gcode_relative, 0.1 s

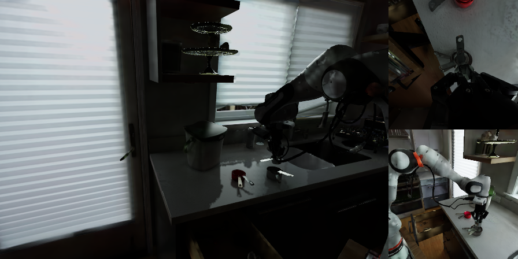R 510 -291 111, -15 -9 -98, 84 -53 -8, 22. Camera 54 616 537, 76 -59 -29, -61 -80 2

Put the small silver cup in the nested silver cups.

G91 G1 X0.0 Y-0.1 Z0.4 A0.0 B0.0 C0.0 S38.0
